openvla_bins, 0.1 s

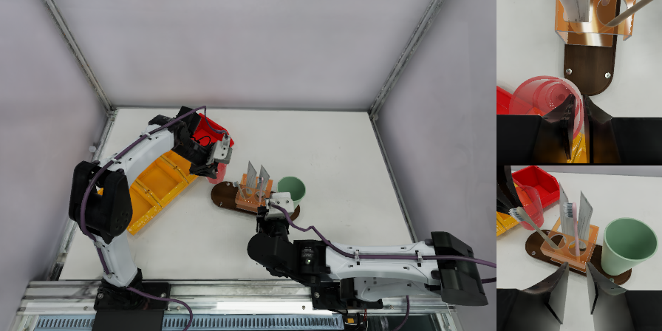R 51 115 740, -12 -71 69, 99 -8 9, 26. L -106 27 861, 66 48 57, -18 85 -50, 9. Camera 862, 3 -55 -83

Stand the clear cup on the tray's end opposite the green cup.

128 127 127 129 127 129 73 129 132 127 129 130 130 0
